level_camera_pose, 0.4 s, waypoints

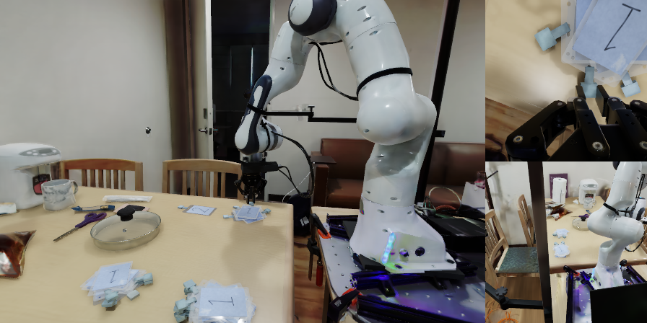R 37 385 943, 0 100 1, -97 1 -24, 20. Camera 417, 0 23 97, 100 -1 0
R509596486500600501403501476020

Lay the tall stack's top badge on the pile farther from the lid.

R509596486500600500403501476060
